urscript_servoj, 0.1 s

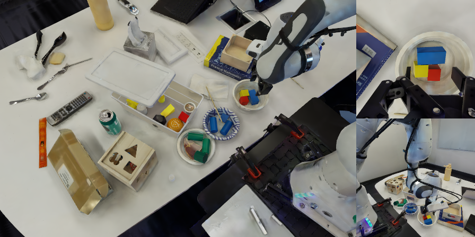R joints -33 34 2 -144 -14 178 -79, 375 -196 92, 0 1 -100, -87 49 0, 69. Camera 151 400 896, 35 -28 -89, -63 -78 0
servoj([-0.5792, 0.5860, 0.0330, -2.5193, -0.2496, 3.1058, -1.3716])
rq_move(54)

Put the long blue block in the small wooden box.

servoj([-0.5419, 0.5797, -0.0064, -2.5481, -0.2687, 3.1255, -1.3722])
